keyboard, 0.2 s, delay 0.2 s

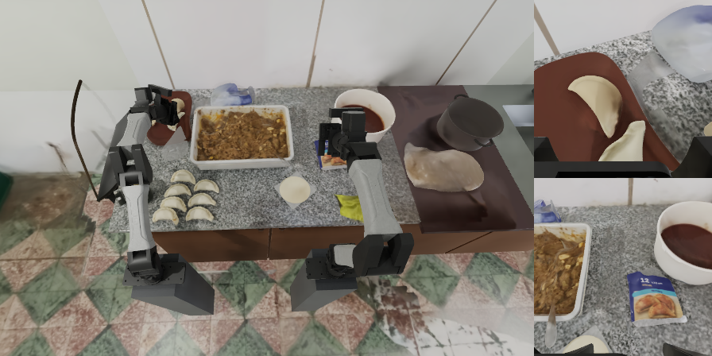R 230 758 547, -5 66 75, 100 2 6, 73. L -397 953 835, 30 63 71, 93 -3 -37, 43. Camera 992, 2 87 50, 100 -2 0

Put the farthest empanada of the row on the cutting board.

L> z18
